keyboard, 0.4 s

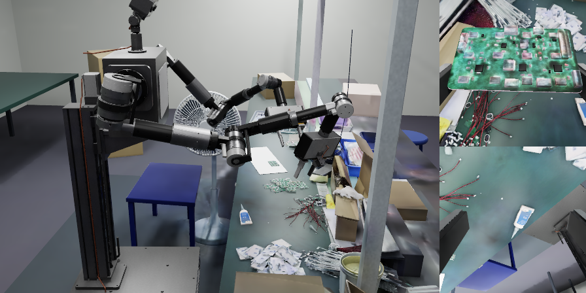R 293 614 1407, -31 94 17, -80 -16 -59, 62. L 285 578 1627, 15 64 -76, -98 1 -19, 72. Base. Camera 883, 0 34 94, 100 0 0

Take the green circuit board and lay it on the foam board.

R> x1 L> d4 f10 w11 x13
